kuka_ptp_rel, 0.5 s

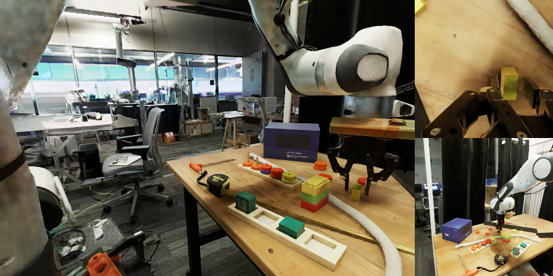R joints -6 31 -12 -104 10 135 -35, 623 -196 28, -1 0 -100, -21 98 0, 31. Camera 61 -307 261, 64 74 -21, 75 -66 -3

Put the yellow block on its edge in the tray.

PTP_REL {A1 0.46, A2 -3.23, A3 -0.60, A4 -0.12, A5 -0.94, A6 -3.05, A7 0.82}
GRIP(0.0)
